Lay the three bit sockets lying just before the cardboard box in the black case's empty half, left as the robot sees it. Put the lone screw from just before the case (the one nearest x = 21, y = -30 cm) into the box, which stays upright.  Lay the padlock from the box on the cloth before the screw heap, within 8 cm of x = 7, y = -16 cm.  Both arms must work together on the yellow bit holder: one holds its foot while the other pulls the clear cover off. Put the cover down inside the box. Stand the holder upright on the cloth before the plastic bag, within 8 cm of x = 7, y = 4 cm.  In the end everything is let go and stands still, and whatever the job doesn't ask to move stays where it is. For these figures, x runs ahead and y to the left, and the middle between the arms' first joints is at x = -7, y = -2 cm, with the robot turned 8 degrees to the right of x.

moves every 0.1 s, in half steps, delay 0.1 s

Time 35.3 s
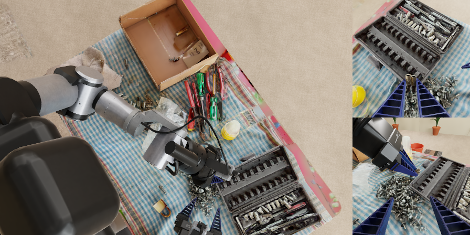C578 R520795246538537585591500459071e465725142 L534800264563573472459500409021e435745317

L522526490e529486494
L519524492e528482500
L516522493
L511520493
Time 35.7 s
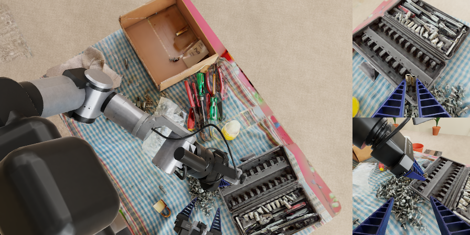C578 R520795246538537585591500459071e465725142 L539805262563573472459500409021e441742314

L509514493
L504514498e513488506
L499514497e513488510
L498516503
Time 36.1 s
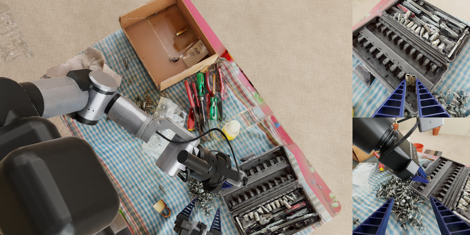C578 R520795246538537585591500459071e465725142 L541807261563573472459500409021e443741313

L499516502
L499514502
L497510498499502502514
L497506498499500502512e508490510
